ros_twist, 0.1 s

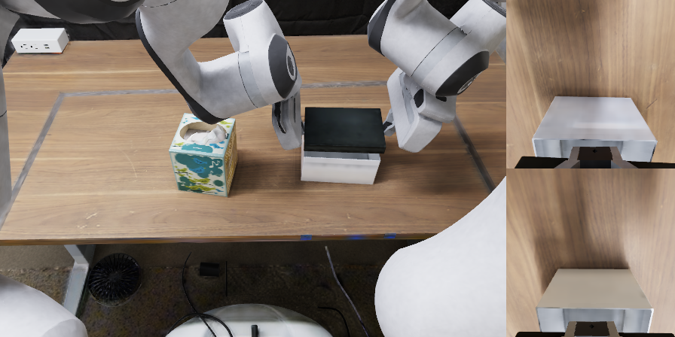R 473 -298 120, 6 35 -94, -99 11 -3, 0. L 489 -115 112, -2 -38 -92, 100 -8 0, 0. Camera -127 -16 695, 66 0 -76, -2 -100 -2

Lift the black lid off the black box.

right_twist: {linear: {x: 0.000, y: 0.000, z: 0.000}, angular: {x: 0.02, y: 0.03, z: -0.03}}
right_gripper: {position: 0.000}
left_twist: {linear: {x: 0.003, y: 0.004, z: -0.001}, angular: {x: 0.00, y: 0.00, z: 0.00}}
left_gripper: {position: 0.000}
